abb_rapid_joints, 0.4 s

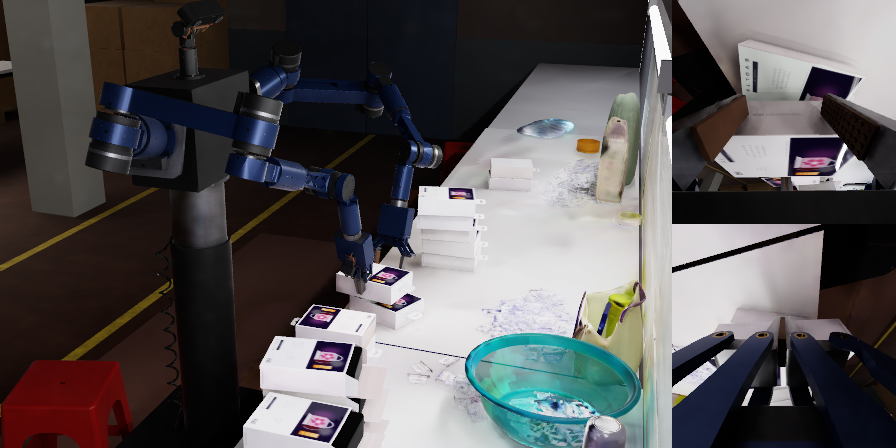R joints -9 80 -79 -93 -48 4, 380 40 115, 0 38 -93, -97 21 9, 0. L joints 18 49 -81 73 -52 60, 409 182 103, -6 -30 -95, 98 -21 1, 70. Camera 934 -1679 946, -32 88 -34, 94 34 0
T_ROB_R: MoveAbsJ [-8.6,79.9,-79.1,-92.5,-47.6,4.5], vmax, fine, tool0;
T_ROB_R: g_MoveTo 0.0;
T_ROB_L: MoveAbsJ [17.6,48.8,-81.2,73.1,-51.8,59.7], vmax, fine, tool0;
T_ROB_L: g_MoveTo 69.9;

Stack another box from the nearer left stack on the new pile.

T_ROB_R: MoveAbsJ [-7.0,76.8,-81.7,-89.8,-50.0,1.2], vmax, fine, tool0;
T_ROB_L: MoveAbsJ [15.7,50.8,-82.1,74.3,-51.8,53.5], vmax, fine, tool0;
T_ROB_L: g_MoveTo 70.0;
